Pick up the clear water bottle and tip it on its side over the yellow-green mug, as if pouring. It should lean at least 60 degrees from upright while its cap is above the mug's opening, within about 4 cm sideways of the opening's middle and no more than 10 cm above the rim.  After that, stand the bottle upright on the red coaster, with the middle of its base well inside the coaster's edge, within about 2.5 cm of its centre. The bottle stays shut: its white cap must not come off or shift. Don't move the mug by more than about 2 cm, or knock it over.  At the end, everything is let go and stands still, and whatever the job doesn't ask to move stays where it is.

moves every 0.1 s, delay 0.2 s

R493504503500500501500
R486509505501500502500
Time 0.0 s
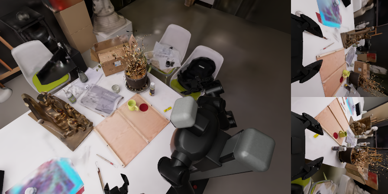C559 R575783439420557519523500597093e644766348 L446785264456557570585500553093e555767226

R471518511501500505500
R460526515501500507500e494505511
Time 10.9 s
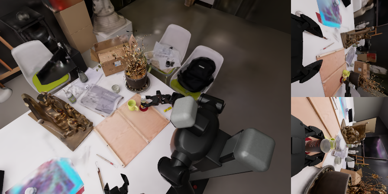C559 R488814422406534510510499599054e621775371 L446785264456557570585500553093e555767226

hold
hold
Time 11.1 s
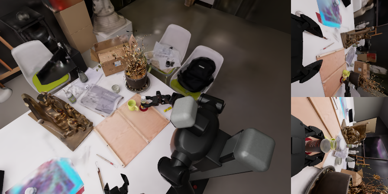C559 R488815422407534509510500600054e621775371 L446785264456557570585500553093e555767226

R500503499
R500506499500501501490
R500509499
R500509498e502498506
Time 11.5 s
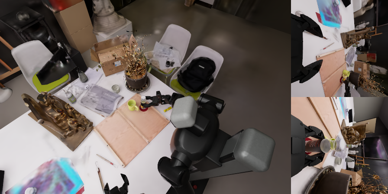C559 R488815422406534510510500599054e621775371 L446785264456557570585500553093e555767226

R500507499e503497509
R500505499
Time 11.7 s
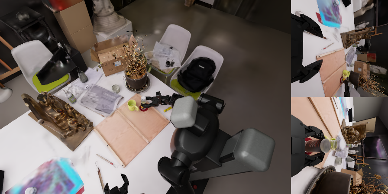C559 R488817421406533510511500599054e621775371 L446785264456557570585500553093e555767226

R500504500
R500503500
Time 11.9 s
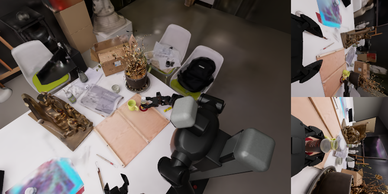C559 R488817421406533510511500599054e622775372 L446785264456557570585500553093e555767226

R500503500
R501503500
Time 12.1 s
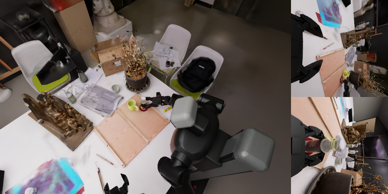C559 R487817421406533510511500599054e622775372 L446785264456557570585500553093e555767226

R501503500
R501503500
R501503500
R501503500
R501502500500500500523
R501502500500500500523
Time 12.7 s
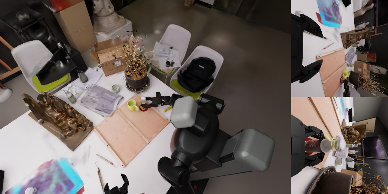C559 R487817421406533510511500599054e622775373 L446785264456557570585500553093e555767226

R501502500500500499520
R499498499500499500510
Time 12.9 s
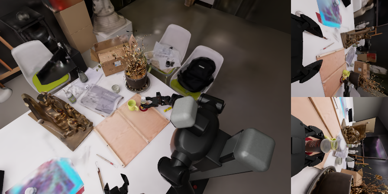C559 R487818421406533510511500599061e622775373 L446785264456557570585500553093e555767226

R499497499
R499498500
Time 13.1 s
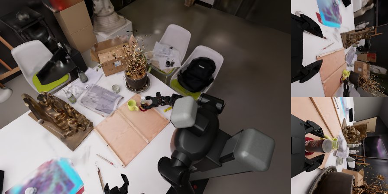C559 R488819421406534510511500599073e622775373 L446785264456557570585500553093e555767226

hold
hold
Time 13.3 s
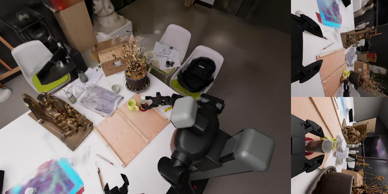C559 R488818421406533510510500599076e622775373 L446785264456557570585500553093e555767226

R504498500
R508496499
R519493498
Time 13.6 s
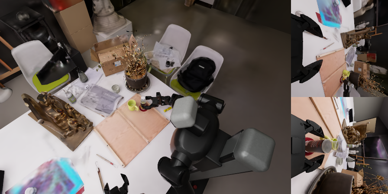C559 R488818421406533510510500599076e622775373 L446785264456557570585500553093e555767226

R527491498
R535487498500501500517
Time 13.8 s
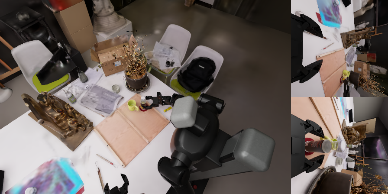C559 R490817421406533509510500600076e624774372 L446785264456557570585500553093e555767226

R540484497500501500517
R539484496500500499514
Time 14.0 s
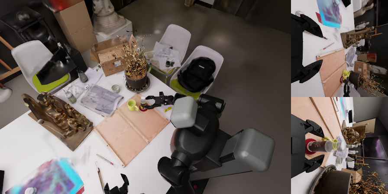C559 R495814420406533510510500599077e630773371 L446785264456557570585500553093e555767226

R534485497500500499506
R524488498
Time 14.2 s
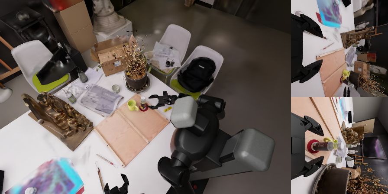C559 R501812420406532510510500599086e635771369 L446785264456557570585500553093e555767226

R516493499
R508496500
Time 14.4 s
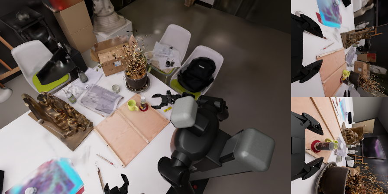C559 R509808419406533510510500599093e642767367 L446785264456557570585500553093e555767226

R503498500
hold
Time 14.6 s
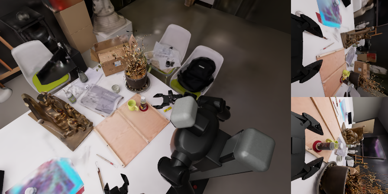C559 R512807419406533510510500599093e644766367 L446785264456557570585500553093e555767226

hold
hold
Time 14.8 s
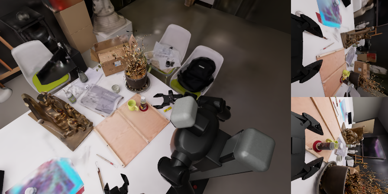C559 R512807419406533510510500599093e644765366 L446785264456557570585500553093e555767226

hold
hold
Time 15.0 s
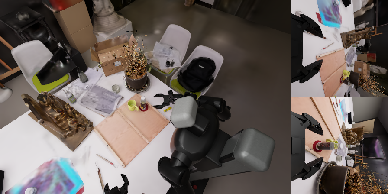C559 R512806419406533510510500599093e644765366 L446785264456557570585500553093e555767226

hold
hold
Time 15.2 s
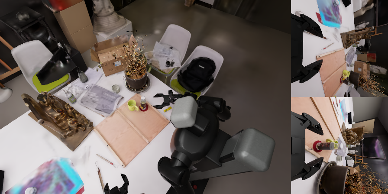C559 R512807419406533510510500599093e644765366 L446785264456557570585500553093e555767226

hold
hold
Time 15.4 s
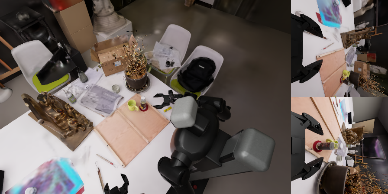C559 R512806419406533510510500599093e644765366 L446785264456557570585500553093e555767226

hold
hold
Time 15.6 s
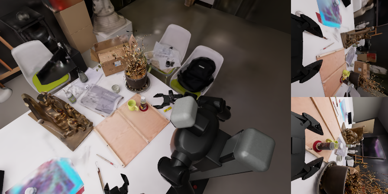C559 R512806419406533510510500599093e644765366 L446785264456557570585500553093e555767226

hold
hold
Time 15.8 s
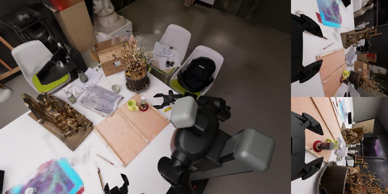C559 R512806419406533510510500599093e644765366 L446785264456557570585500553093e555767226

done
